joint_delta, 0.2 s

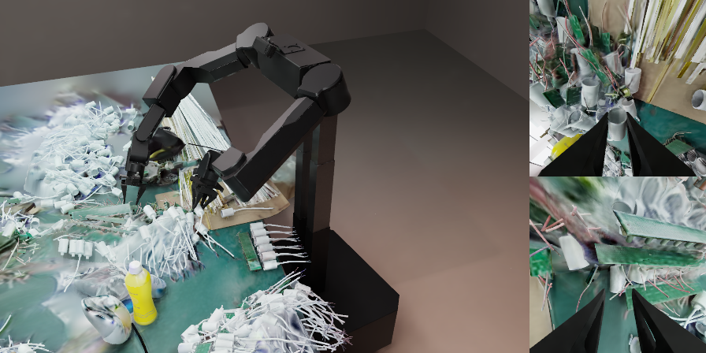R joints -57 35 88 -65 -39 21 23, 648 -174 43, 41 37 -83, 89 -34 28, 38. L joints 66 -15 -116 103 32 14 -80, 474 22 91, 49 10 -87, -87 10 -48, 25. Torso joints 40. Base. Camera 993 1414 1217, -40 -72 -56, -87 48 0

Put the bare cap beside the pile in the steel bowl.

R500500500500500500500501 L504499502511500503491496 B500500500
